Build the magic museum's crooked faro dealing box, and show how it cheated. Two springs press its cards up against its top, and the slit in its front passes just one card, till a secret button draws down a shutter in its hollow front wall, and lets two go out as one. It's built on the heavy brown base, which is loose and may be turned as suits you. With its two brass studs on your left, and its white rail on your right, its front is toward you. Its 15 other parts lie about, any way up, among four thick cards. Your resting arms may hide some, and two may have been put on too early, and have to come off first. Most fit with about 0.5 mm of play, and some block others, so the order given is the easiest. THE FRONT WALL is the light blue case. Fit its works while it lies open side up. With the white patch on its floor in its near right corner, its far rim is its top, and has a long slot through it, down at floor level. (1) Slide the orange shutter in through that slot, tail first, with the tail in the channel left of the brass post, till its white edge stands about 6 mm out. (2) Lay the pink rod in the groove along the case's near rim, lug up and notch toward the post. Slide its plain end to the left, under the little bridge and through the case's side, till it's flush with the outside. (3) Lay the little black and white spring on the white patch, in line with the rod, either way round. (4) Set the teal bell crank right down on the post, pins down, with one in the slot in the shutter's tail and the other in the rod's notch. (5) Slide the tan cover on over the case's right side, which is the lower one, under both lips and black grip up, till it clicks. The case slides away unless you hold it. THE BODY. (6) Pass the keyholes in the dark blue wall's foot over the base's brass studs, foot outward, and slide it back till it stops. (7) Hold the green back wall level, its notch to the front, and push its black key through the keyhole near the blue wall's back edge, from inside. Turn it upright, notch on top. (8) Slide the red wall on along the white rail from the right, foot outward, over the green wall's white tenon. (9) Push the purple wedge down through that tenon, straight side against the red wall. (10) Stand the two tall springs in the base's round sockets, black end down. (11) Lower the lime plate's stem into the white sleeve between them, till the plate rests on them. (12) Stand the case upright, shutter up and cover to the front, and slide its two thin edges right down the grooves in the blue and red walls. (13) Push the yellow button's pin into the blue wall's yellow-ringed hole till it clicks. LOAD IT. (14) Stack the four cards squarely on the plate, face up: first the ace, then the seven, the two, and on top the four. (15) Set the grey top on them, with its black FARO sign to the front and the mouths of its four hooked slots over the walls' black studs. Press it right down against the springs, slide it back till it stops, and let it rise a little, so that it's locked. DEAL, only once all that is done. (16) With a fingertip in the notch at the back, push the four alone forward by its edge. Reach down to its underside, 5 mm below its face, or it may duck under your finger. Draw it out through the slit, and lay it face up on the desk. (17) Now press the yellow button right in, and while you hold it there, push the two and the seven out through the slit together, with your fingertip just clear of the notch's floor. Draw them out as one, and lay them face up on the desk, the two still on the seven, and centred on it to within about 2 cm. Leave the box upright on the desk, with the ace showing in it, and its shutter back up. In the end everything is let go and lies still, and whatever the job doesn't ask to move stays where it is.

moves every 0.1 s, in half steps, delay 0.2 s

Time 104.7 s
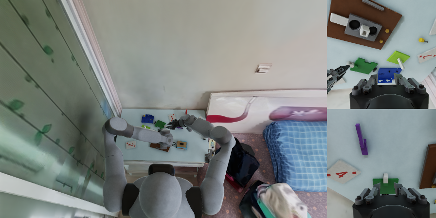C555 R495840439439575527460500408033e580728356 L472816419470573561405479479037e422708363

L452516559512510497500
L468514537508506498500
L467520535506506499500
L469522551507512496500
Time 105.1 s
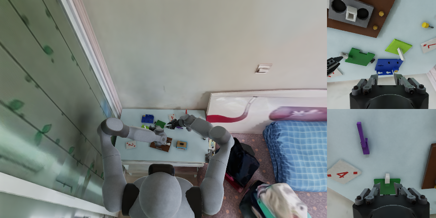C555 R496841439439575527459500409033e579729356 L466818429476569568403483484037e416708362

L449528555507510496500
L466518537505506497500
L467522535503506497500
L470528546505510495500
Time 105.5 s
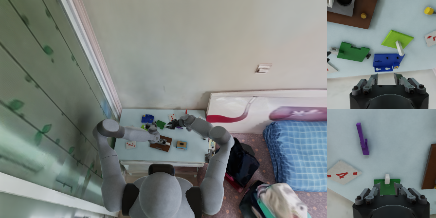C555 R496841439439575527459500409033e579729356 L460822439484566574401487491037e410711360

L451536553505510495500e462536487
L465526533503506497500e471528490
L467528533503504495500
L479532542504510493500
